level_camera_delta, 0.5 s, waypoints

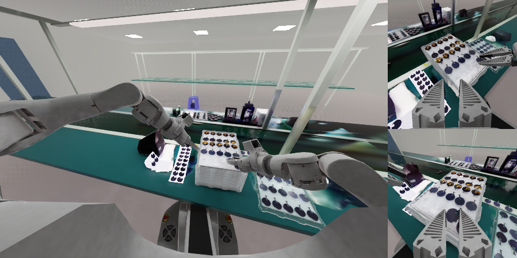R 212 459 443, -24 65 72, 95 0 32, 40. L 6 398 481, 47 80 38, 63 0 -78, 47. Base. Camera 658, 0 51 86, 100 0 0

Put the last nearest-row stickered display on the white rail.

R656498583499518500486 L500500500500500500499 B500500500
